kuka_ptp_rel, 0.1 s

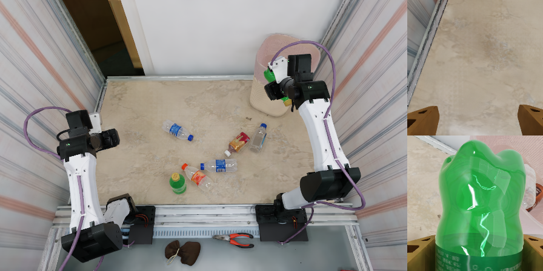R joints 6 86 96 -53 4 -25, 406 -278 336, 74 -1 -67, 31 -88 35, 60. L joints 18 56 62 -63 1 -1, 231 377 238, 54 17 -83, 30 -95 0, 63. Camera -166 0 962, 49 0 -87, -1 -100 -1

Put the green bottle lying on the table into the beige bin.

R: PTP_REL {A1 -0.83, A2 2.41, A3 4.36, A4 -0.78, A5 0.15, A6 -0.05}
R: GRIP(55.0)
L: GRIP(64.2)
